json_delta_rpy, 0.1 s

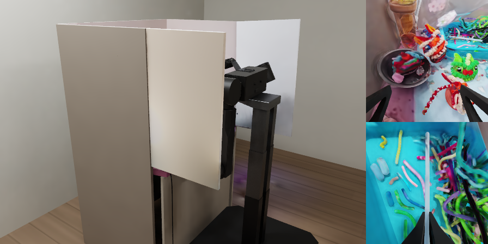R 673 -27 58, 50 35 -80, 85 -39 36, 5. L 444 222 119, 92 -2 -38, -2 -100 1, 99. Camera -660 1460 798, 55 -76 -34, -81 -58 0

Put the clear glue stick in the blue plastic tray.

{"right": {"position": {"x": 0.6, "y": 0.0, "z": -1.6}, "rotation": {"roll": -0.1, "pitch": 0.0, "yaw": 0.0}, "grip": 0.00}}
